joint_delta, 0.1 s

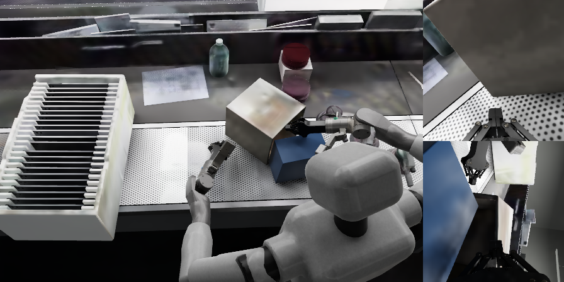R joints 30 67 -49 -100 -30 -26 5, 473 -137 210, 51 79 -34, 18 28 94, 0. L joints -22 25 39 -72 -7 -4 -17, 581 69 67, 73 -63 -27, -68 -62 -38, 0. Camera -171 402 1333, 51 -19 -84, -35 -94 0

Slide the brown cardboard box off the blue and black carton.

R500499500501499500500500 L500500500500500501500500
